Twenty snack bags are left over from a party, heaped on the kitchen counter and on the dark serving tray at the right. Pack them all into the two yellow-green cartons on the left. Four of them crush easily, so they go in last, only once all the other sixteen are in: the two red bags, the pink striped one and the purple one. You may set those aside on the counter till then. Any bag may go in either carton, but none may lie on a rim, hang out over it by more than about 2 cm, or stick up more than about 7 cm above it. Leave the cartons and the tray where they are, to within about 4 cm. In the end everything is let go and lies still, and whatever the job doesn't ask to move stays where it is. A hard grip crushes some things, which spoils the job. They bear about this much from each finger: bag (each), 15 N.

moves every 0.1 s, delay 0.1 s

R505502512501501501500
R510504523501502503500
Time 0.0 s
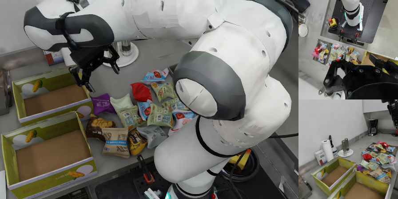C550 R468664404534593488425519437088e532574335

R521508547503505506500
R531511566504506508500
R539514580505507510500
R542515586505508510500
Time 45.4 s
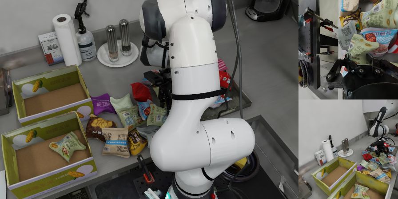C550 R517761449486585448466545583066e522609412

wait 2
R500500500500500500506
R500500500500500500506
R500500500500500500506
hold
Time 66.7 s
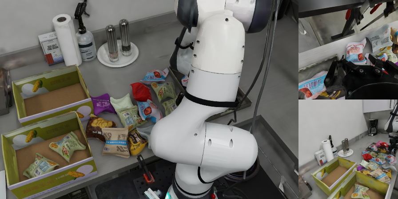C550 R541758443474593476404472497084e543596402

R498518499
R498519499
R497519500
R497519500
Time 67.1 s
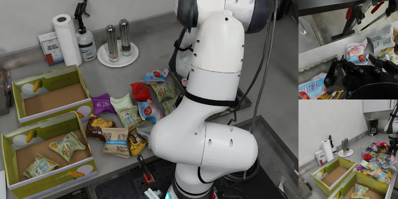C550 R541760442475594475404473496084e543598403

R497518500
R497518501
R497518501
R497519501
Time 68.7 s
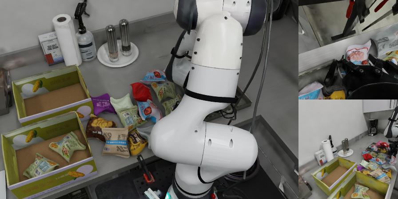C550 R539769440476594475404474495084e544603408

R499507503
R500504502
hold
hold
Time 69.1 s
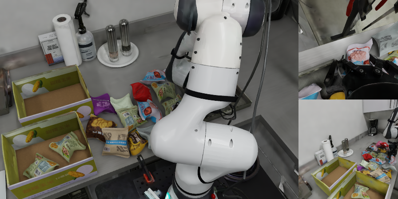C550 R538771441475593475404473495084e544605410

hold
R500498499
R500498499
R500498499
R500498499
R500498499
R500498499
R500498499
R500498499
R500498499
R500498499
R500498499
R500498499
R500498499
R500498499
R500498498
R500498498
R500499499
R500500499500500500494
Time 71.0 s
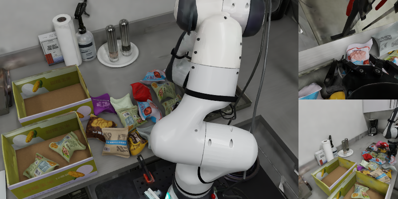C550 R538771441475593475404473495084e544605409

R500500499500500500494
hold
hold
hold
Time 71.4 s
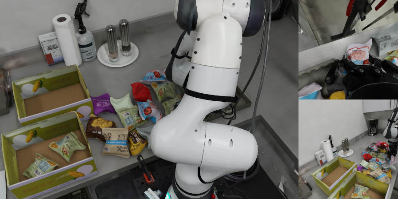C550 R538770441475593475404473495078e544605409

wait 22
R500501501500500500506
R500501501500500500506
hold
hold
R501500502500500500493
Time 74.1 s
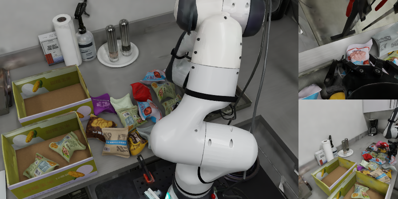C550 R538771440475593474404473495084e544605409

R501500502500500500493
R501500502500500500495
hold
hold
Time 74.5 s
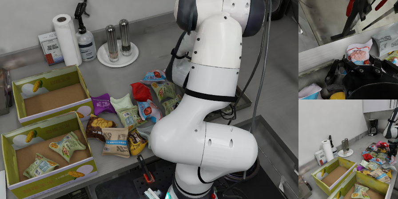C550 R538771441475593475404473495077e544605409

hold
R500500501500500500506
R500500501500500500506
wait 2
R500500499500500500493
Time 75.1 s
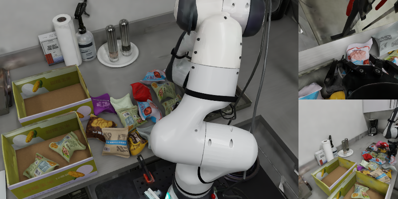C550 R539771441475593475404473495083e544605409

R500500499500500500493
hold
hold
hold
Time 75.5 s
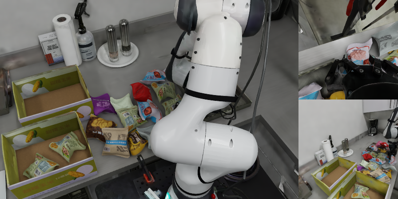C550 R538771441475594475404473495077e544605409

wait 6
R500500498500500500506
R500500498500500500506
R500500498500500500505
hold
R500499502500500500494
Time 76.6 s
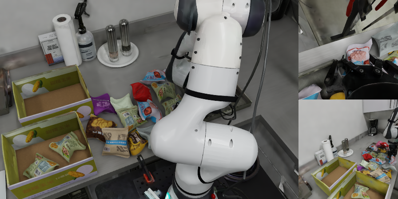C550 R538771440475593474404473495083e544605410

R500499502501500500494
R500499502501500500493
hold
hold
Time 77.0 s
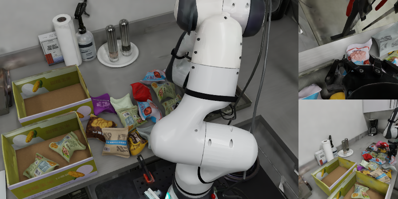C550 R538771441475593475404473495077e544605410

hold
R500499501500500500506
R500499501500500500506
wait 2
R499499500500500500493
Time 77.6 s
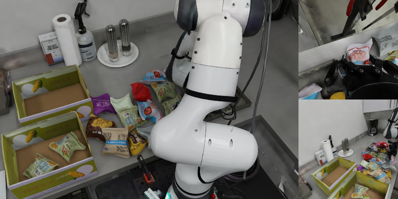C550 R539771441475594475404473495083e544605409

R499499500500500500493
hold
hold
hold
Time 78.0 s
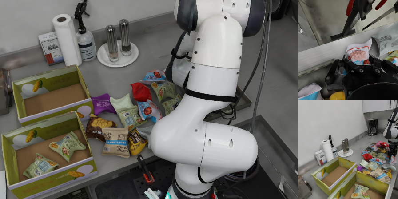C550 R538771441475594475404473495076e544605409

hold
R500500500500500500506
R500500500500500500506
R500500500500500500505
hold
R500500500500500500494
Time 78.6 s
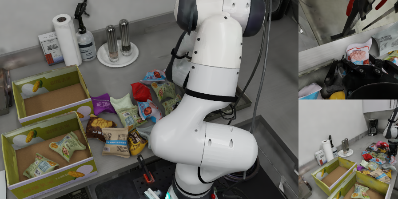C550 R538771441475594475404473495082e544605409

R500500500500500500494
R500500500500500500493
hold
hold
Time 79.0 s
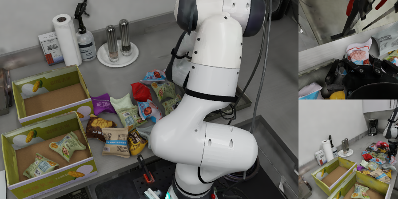C550 R539770441475594475404473495076e544605409

hold
R500499499
R500497499
R500493499
R500488499
R500476499
R500464499
R500455498
R500450497
R500460495
